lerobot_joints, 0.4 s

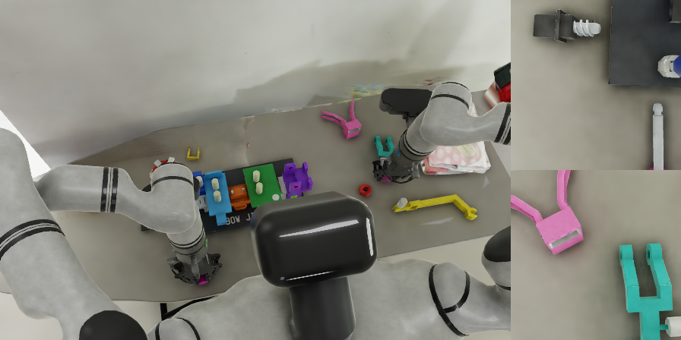R joints 37 63 -131 -107 -113 -75 249, 319 -289 17, 17 -4 -98, -25 -97 0, 24. L joints -69 -74 155 120 100 71 -277, 179 145 14, -8 0 -100, 6 -100 0, 15. Camera -61 85 870, 47 -9 -88, -20 -98 0
{"right_j1.pos": 37.5, "right_j2.pos": 62.8, "right_j3.pos": -130.9, "right_j4.pos": -106.8, "right_j5.pos": -113.2, "right_j6.pos": -75.0, "right_j7.pos": 248.9, "right_grip.pos": 38, "left_j1.pos": -68.7, "left_j2.pos": -74.1, "left_j3.pos": 154.9, "left_j4.pos": 119.8, "left_j5.pos": 99.5, "left_j6.pos": 70.7, "left_j7.pos": -277.2, "left_grip.pos": 24}

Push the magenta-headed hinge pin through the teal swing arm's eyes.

{"right_j1.pos": 37.5, "right_j2.pos": 62.8, "right_j3.pos": -130.9, "right_j4.pos": -106.8, "right_j5.pos": -113.2, "right_j6.pos": -75.0, "right_j7.pos": 248.9, "right_grip.pos": 0, "left_j1.pos": -71.1, "left_j2.pos": -70.6, "left_j3.pos": 150.8, "left_j4.pos": 122.5, "left_j5.pos": 93.8, "left_j6.pos": 72.2, "left_j7.pos": -277.4, "left_grip.pos": 0}
